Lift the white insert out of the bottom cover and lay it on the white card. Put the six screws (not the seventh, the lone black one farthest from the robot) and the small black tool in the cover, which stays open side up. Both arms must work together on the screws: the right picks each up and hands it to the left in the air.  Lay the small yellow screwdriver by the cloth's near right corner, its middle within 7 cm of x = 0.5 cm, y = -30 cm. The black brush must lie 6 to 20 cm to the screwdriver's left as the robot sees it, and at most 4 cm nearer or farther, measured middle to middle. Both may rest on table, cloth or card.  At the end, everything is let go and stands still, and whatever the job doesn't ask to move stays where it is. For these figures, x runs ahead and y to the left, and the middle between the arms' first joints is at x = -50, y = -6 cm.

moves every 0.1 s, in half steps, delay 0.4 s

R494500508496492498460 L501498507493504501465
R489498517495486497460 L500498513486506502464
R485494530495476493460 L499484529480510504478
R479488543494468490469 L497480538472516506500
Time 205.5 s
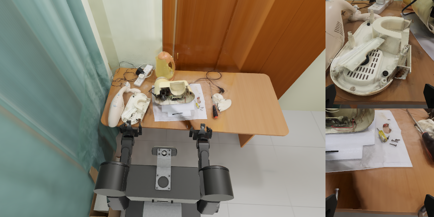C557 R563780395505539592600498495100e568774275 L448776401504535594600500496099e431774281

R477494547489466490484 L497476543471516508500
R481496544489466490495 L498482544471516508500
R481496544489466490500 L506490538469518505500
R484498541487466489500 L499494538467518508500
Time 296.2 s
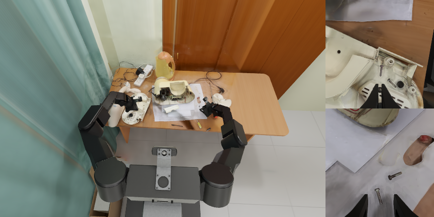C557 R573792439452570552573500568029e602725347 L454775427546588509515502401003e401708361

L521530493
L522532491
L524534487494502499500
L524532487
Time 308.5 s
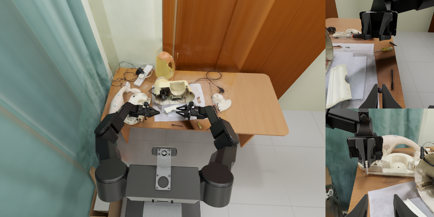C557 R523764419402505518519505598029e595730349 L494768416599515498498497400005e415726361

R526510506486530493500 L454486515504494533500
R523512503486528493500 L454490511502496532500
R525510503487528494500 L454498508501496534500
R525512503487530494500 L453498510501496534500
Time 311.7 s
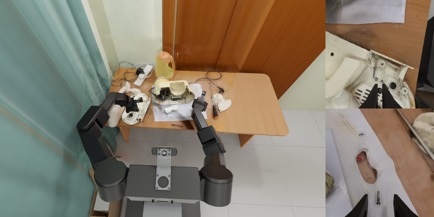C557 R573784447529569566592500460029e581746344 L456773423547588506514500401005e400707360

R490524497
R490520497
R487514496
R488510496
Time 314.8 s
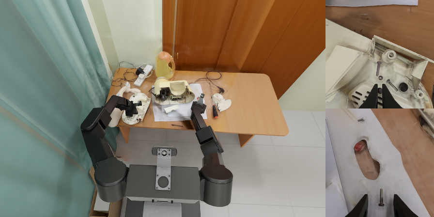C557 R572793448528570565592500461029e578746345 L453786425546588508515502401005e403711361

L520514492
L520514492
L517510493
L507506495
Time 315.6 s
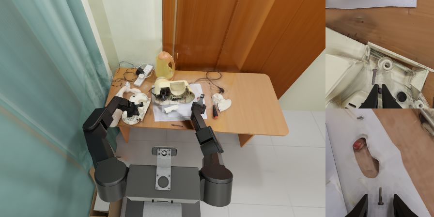C557 R572793447528571565592500461029e578747345 L455788424547588507514500401005e405713362

R499496497
R499506497
R499520497
R500520496499500502495 L500500500500500500517
R497518492497500501495 L500500500500500500517
R501508494498500499493 L500500500500500500512
R501508494498500499493
R498508495498500499493
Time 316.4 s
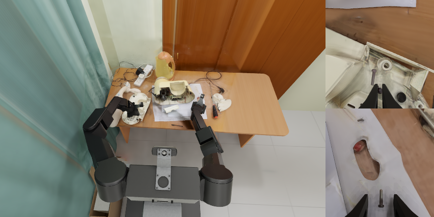C557 R572794448528570566592500462028e578747345 L455788424547588507514500401007e405713362

R498508495498500499493
R498508495497500501493
R497508496497500501494
R499506497500500500495
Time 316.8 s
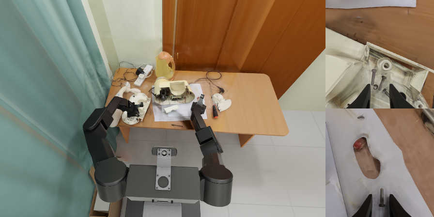C557 R572794448527570566592500462018e578747345 L455788424547588507514500401021e405713362

R497506496500500500495
R497506496498500499495
R497506496499500502495
R497506496499500502495
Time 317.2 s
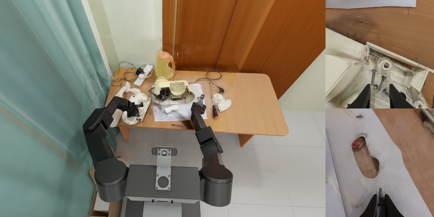C557 R572795448528570566592500461008e578747345 L455788424547588507514500401021e405713362

R499498497498500499506
R499494497
R496472498
R498452499
R491428500509490500500 L500488500500500500495
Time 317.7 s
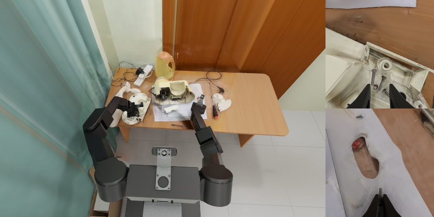C557 R572795448528570566592500461006e578747345 L455788424547588507514500401021e405713362

R491406505515482501500 L500478500500500500495
R504422506513488500500 L501476503503500499493
R489444499517482502500 L500456504504500497493
R467460490518470504500 L496436503503500499494
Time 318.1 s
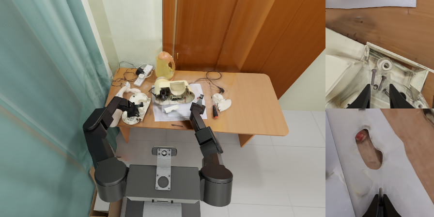C557 R570793445526573563592501462006e579747344 L455788424546588507514500401020e405713362

R468466480519466507500 L489422508505500498495
R476464481521468508500 L495410515507500495495
R473458487522468509500 L508418511508502488528
R475456488521468508500 L519430507507502481532
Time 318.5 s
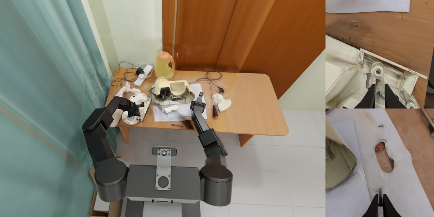C557 R565783444514569571597506475006e584748340 L457786422546589504513497401009e404712361

R479460488521470508500 L526448502505502476522
R483462489522470506500e530498475 L526462502505504476500
R482466487519470507500 L525474499505502476500
R482468487518470509500 L526486497505502476500
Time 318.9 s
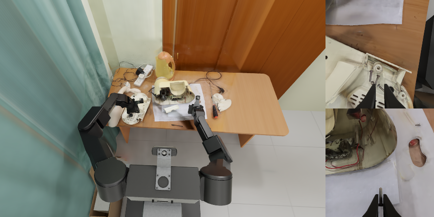C557 R555782439490562578599514501006e590751332 L458774422549587505513498401018e400708360

R484466488519470507500 L530492493501504476500
R486470488519470507500 L531490495501504476500
R482476487517470506500 L537486502503502475500e511528496
R484484488516470503500 L538488499502502474500e512532495
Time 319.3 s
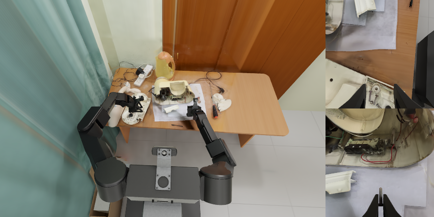C557 R546778435466551579594520527006e595752327 L464768422564577506511498401030e400709360

R484480492516470503500 L536492495502502474500
R485478495515470505500 L534490499503502475500
R486466502519470507500 L534488499503502475500
R486466502520470505500 L536490500502502474500
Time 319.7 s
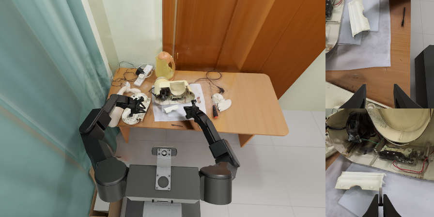C557 R538774430444538573583522552006e598750326 L471767420576565504507498400030e401714359

R487472500518470504500 L537492498501504476500
R484474501518472504500 L536490500501502476500
R479474503518472504500 L534488499502502474500
R470470498517468506500 L532490498502502474500
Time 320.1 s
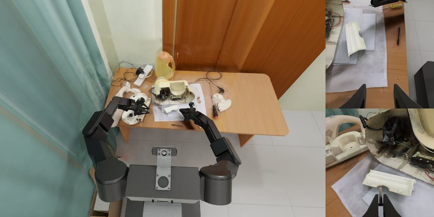C557 R530772425424526560565521573006e599747329 L477766419586550503504498400030e403719358

R461468498517468506500 L534492499501502476500e522506511
R464468500517470506500 L536492500501502476500e523504512
R466468497516468508500 L534500494501504480500
R463468498516468508500 L537492498502504479500
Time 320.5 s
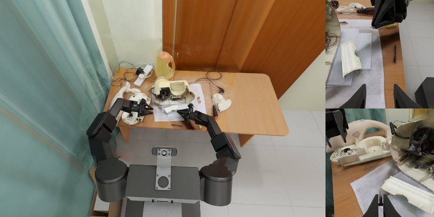C557 R524771421411516543545516588006e598743335 L484765417594535500501498400030e407722359

R461466498519470507500 L538496494502504479500
R458466495519468507500 L541498494500504478500
R475472501512480504500 L544502493500504482500
R493478514505496498500 L545504495499502488500
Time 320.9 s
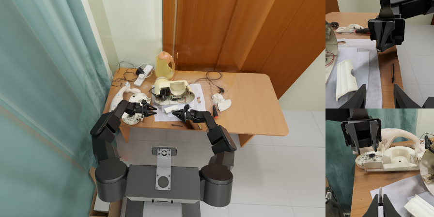C557 R516768416402506521521509597006e592738345 L491764417599517498498499400030e412724360

R509482513 L531504495501502494500
R512482512 L523502498
R510480512 L520504501
R512480512 L522500500
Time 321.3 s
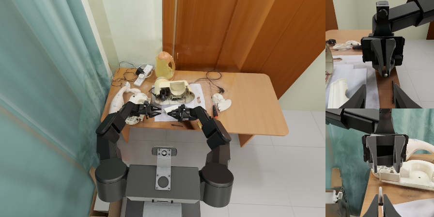C557 R508766413400500503503502600006e585732354 L498762416600502496496500400030e418726362

R511484510 L519498498
R509486509 L515494501
R505490507 L515494501
R501496503 L520492501
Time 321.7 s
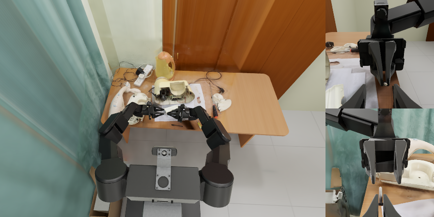C557 R508766413400500503503502600006e585732354 L503763415600501495495501400030e421728363

L520492501
L517490502
L510490503
L504492504
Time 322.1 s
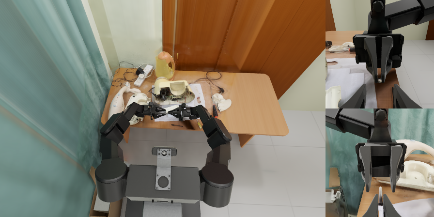C557 R509764415400501504504500600006e585731354 L506764415600502495495500400030e422728363

L503490504
L503492504
L503490504
L503490504
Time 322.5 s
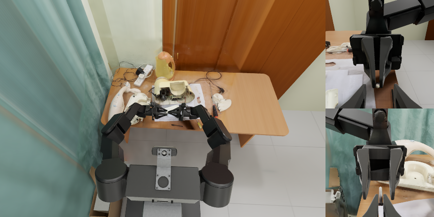C557 R509764415400501504504500600006e585730354 L508764414600502494494500400030e424729363

L503492504
L502494501
L502496501
L502496501
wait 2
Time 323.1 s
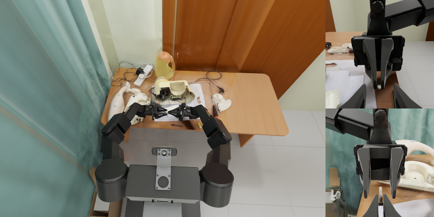C557 R509764415400501504504500600006e585730354 L508764415600501495495500400030e424729363

L500498500500500500495
L500498500500500500495
L500500500500500500490
L500500500500500500490
L500500500500500500490
L500500500500500500491
L500502500500500500493
L500500500500500500495
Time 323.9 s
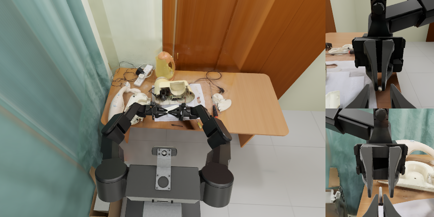C557 R509764415400501504504500600006e585730354 L508763415600501495495500400020e424729363

L500502500500500500495
hold
hold
hold
